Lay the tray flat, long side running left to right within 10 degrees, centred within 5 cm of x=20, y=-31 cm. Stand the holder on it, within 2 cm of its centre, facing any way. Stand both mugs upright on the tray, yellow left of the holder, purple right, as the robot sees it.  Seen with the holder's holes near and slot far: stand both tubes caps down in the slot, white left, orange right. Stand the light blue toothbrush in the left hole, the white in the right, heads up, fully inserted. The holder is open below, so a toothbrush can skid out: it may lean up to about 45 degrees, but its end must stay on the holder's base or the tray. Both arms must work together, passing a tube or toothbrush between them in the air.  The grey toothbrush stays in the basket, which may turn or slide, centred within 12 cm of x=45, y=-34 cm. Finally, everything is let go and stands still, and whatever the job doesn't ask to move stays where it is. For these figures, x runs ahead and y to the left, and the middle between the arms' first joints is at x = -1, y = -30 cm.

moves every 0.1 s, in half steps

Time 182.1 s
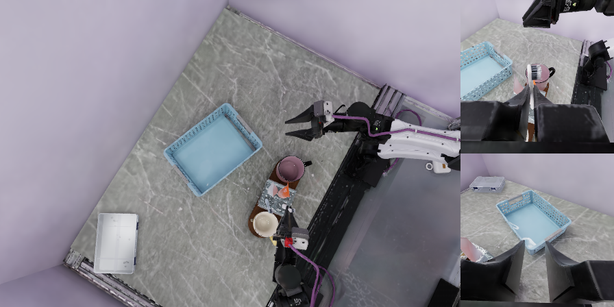C581 R543747310400507497497499600033 L545744252515509598599494485006

L499506498503500505495
L501506497
L501506497
hold
hold
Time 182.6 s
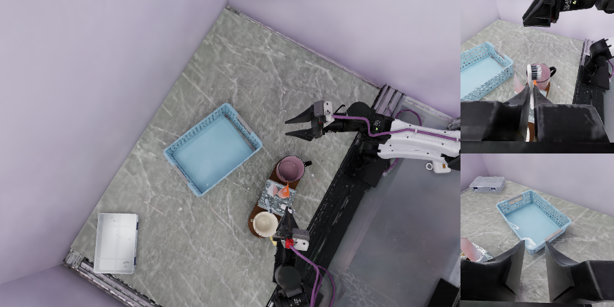C581 R543747310400507497497499600033 L545745251515508598599496485006

hold
hold
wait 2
L497512499
L497522499502500499495
L496532498
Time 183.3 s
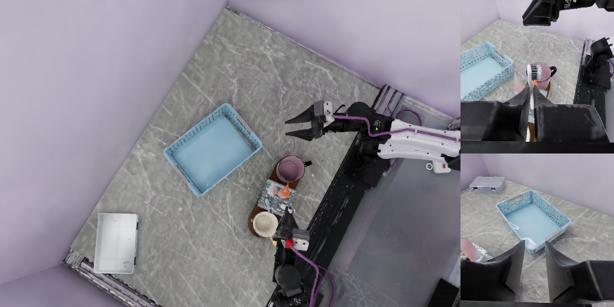C581 R543747310400507497497499600033 L545747251515508598599497485006

L493532497
L495526499
L495522499507500500495
L496532498509500499495
L495542496510500497495
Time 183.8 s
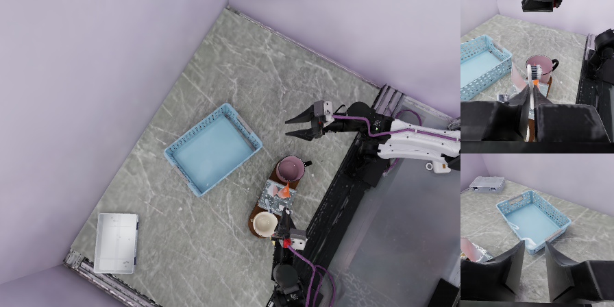C581 R543747310400507497497499600033 L545756250515508599599497485006

L496526498510502497495
L496520500510502497495
L497514502511502495495
L498520501510502497495
L497516499506502494495
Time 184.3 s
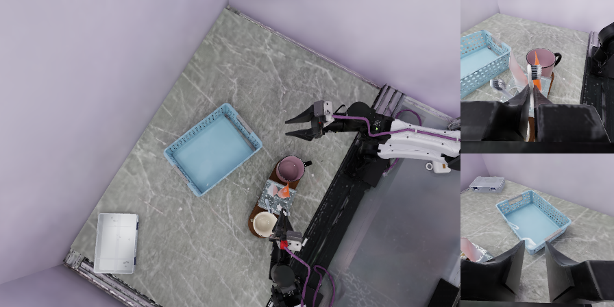C581 R543747310400507497497499600033 L545764250514505599599497486006

L498506501507502496495
L498502501507502496495
L500510500506502494495
L499516498503502493495
L499510498503502493495
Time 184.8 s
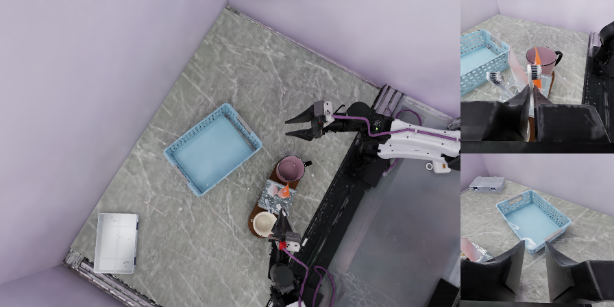C581 R543747310400507497497499600033 L544767249514503599599497486006

L497508499504502495495
L497508499504502495495
L499508498
hold
L500496500
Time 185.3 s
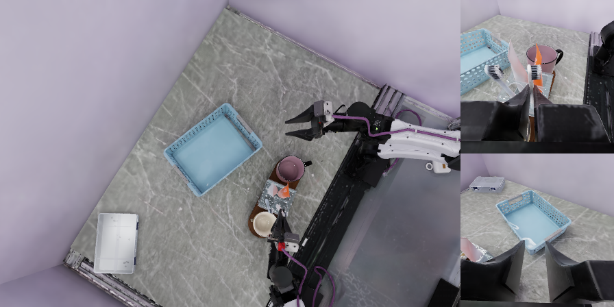C581 R543747310400507497497499600033 L544768249514501599599497486006

L500496500
hold
hold
hold
hold
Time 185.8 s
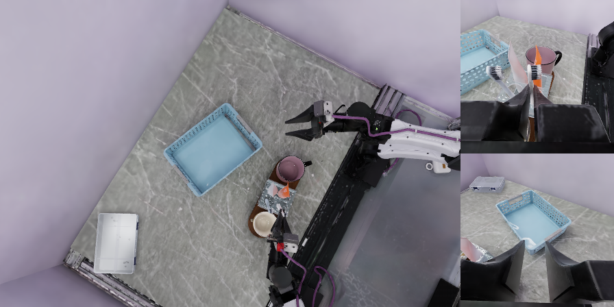C581 R543747310400507497497499600033 L544768249515500599599495485006

hold
hold
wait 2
L498500501500500500517
L498500501500500500517
L498500501500500500516
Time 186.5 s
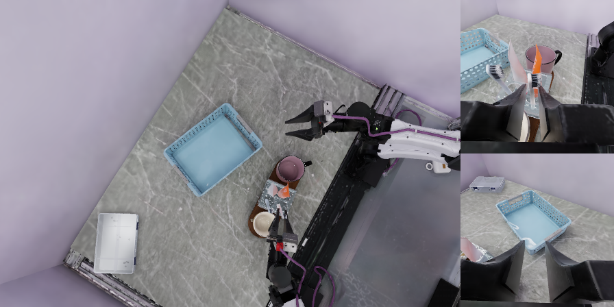C581 R543747310400507497497499600033 L544768249515501599599494485021

hold
L501496502
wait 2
L498496485
L495496468
L491486447
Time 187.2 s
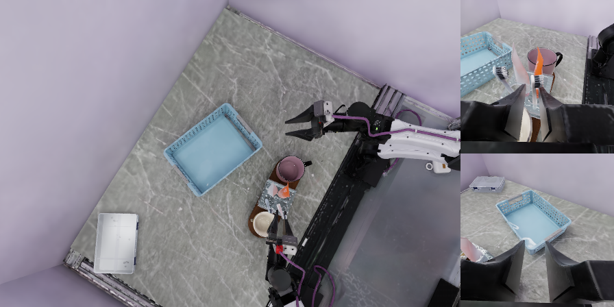C581 R543747310400507497497499600033 L543765247514497599599497486022

L494488433495502499500
L478484441476500498500
L460482454459498494500
L437466473445494494500
L426466479436492495500
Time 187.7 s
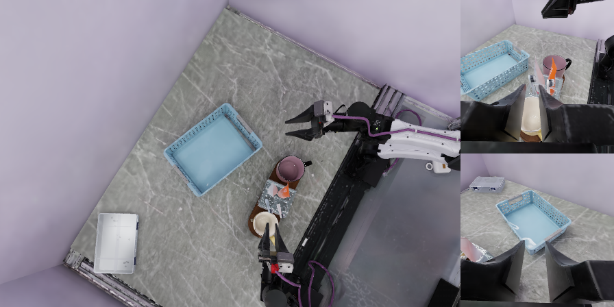C581 R543747310400507497497499600033 L534751239508500600600502492022

L425474480432492492500
L426480475430492493500
L427478469431492495500
L432472464431492495500
L462492465449494496500
